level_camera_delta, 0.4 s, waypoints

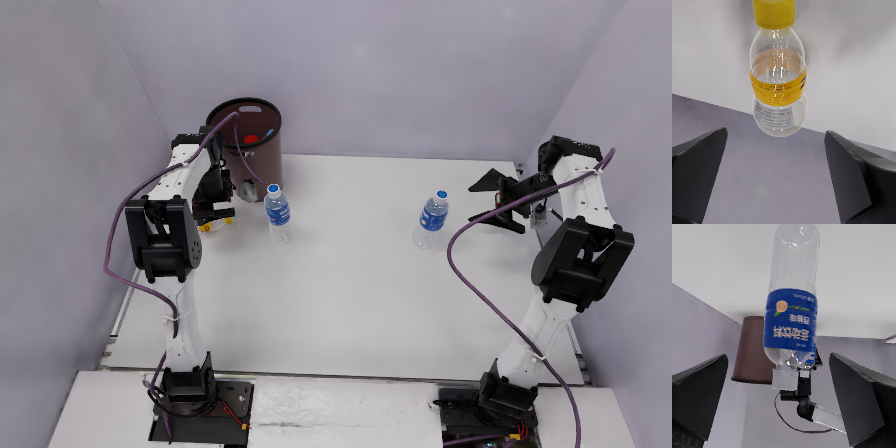R 354 689 540, -48 86 18, -18 11 -98, 86. L -351 769 582, -17 98 10, 24 14 -96, 86. Camera 874, 1 82 57, 100 -1 0

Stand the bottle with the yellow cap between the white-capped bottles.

R500500500500500500499 L496566506501500500501
